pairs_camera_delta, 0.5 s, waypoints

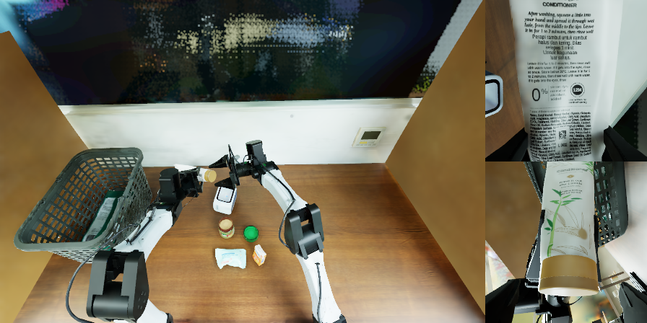R -108 55 821, -98 20 3, 20 87 45, 75. L -175 53 853, 33 -41 85, -15 -91 -38, 50. Camera 894, -2 -69 -73

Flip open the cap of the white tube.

R: position x=+0 y=+0 z=+1 rotation rx=+0.2 ry=+0.1 rz=+0.0 grip=-7 | L: position x=+0 y=+0 z=+0 grip=-11
